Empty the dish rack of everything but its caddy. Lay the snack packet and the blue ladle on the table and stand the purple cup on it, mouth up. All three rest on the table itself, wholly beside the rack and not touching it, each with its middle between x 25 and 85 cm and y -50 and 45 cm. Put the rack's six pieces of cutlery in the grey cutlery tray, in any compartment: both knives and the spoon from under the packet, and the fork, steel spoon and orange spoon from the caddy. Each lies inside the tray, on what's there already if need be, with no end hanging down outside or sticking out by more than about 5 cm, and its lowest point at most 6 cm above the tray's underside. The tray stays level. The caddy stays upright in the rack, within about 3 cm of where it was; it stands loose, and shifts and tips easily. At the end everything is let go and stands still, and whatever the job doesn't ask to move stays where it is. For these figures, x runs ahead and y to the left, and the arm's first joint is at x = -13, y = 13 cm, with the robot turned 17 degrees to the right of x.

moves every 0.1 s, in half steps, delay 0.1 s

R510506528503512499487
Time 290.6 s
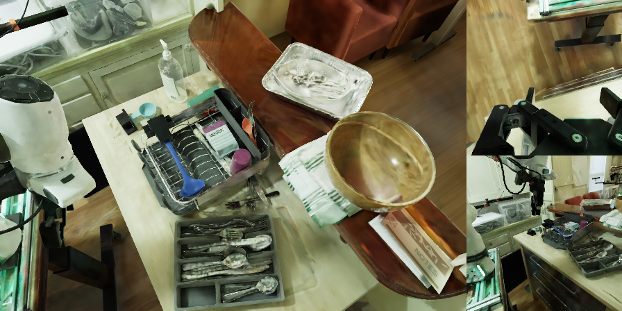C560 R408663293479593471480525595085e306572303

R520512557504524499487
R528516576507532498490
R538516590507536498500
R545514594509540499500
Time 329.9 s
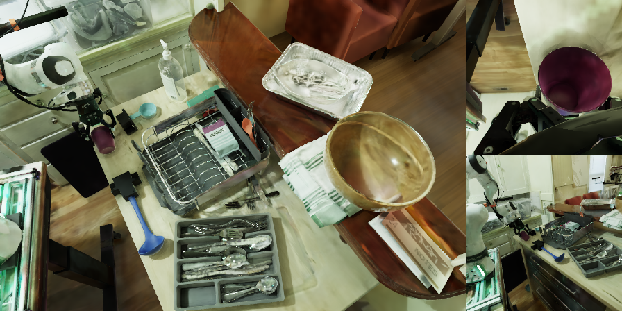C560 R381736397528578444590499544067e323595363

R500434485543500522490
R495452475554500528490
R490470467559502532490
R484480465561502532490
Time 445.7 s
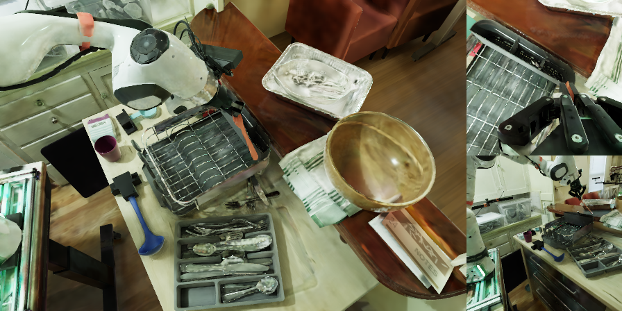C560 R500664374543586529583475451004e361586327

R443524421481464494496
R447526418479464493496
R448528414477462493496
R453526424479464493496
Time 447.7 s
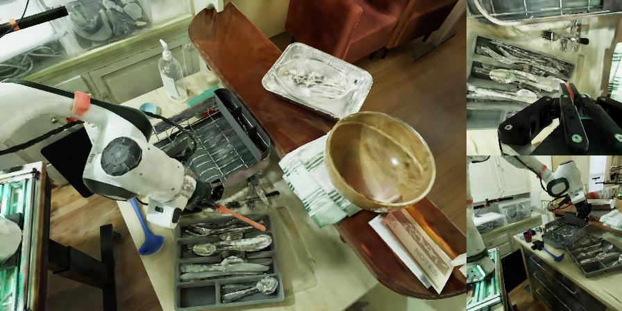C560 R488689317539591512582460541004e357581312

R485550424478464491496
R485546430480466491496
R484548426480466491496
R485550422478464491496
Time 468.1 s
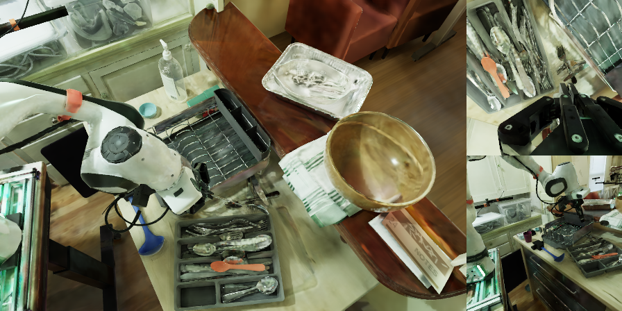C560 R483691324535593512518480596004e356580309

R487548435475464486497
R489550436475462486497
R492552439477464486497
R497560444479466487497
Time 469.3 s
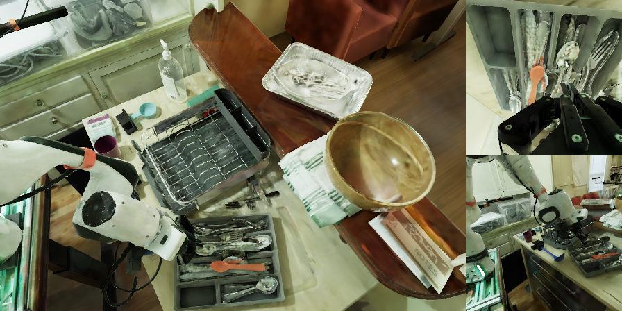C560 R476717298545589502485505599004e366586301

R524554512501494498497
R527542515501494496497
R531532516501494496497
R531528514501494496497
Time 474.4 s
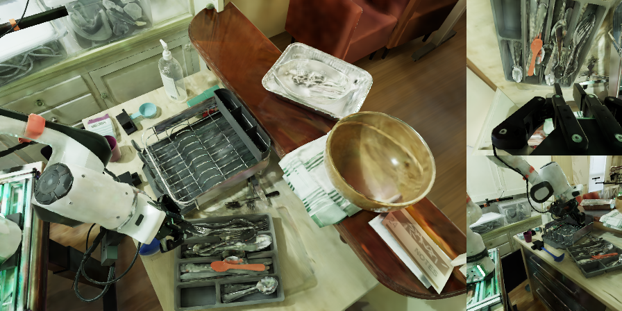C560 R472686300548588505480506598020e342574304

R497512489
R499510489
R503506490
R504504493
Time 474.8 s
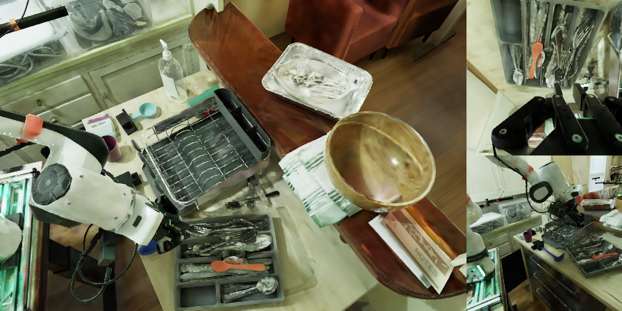C560 R470687299546588504481505598020e341574304

R505502497
R506502500
R508500502
R508498502
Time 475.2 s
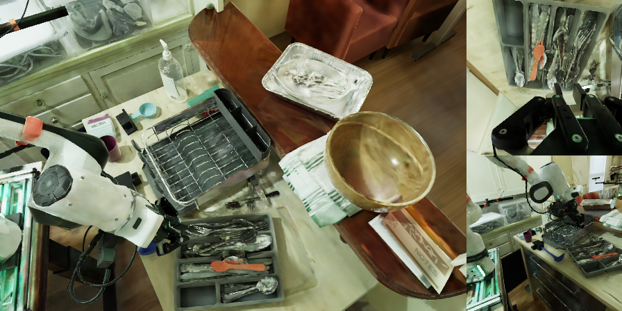C560 R470687299546589503482505598020e342574304

R508498502
R506498502
R503500503
hold
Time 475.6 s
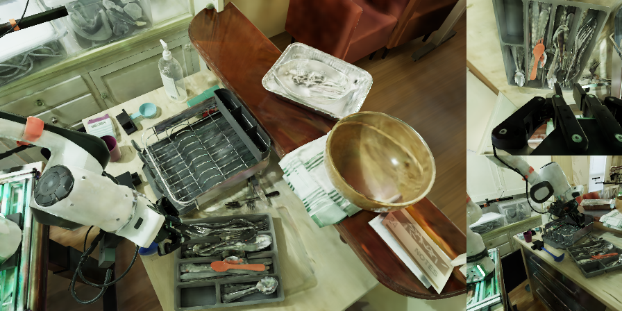C560 R471687299546589504482505598020e342574304

hold
hold
hold
hold
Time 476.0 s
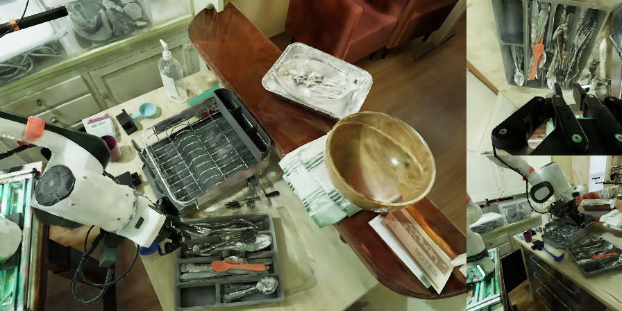C560 R471687299546589504482505598020e342574304

hold
hold
hold
hold
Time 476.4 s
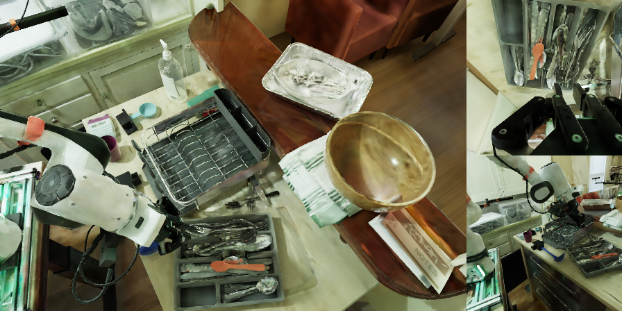C560 R471687299546589504482505598020e342574304

hold
hold
hold
hold
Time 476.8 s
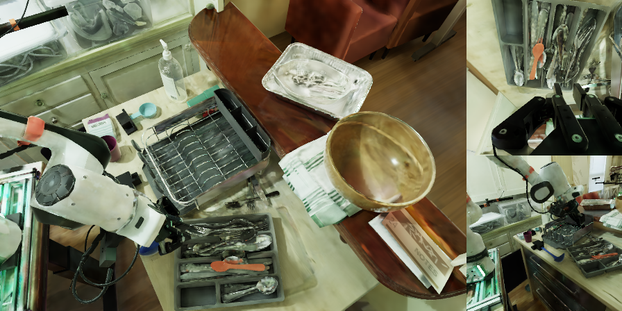C560 R471687299546589504482505598020e342574304

done
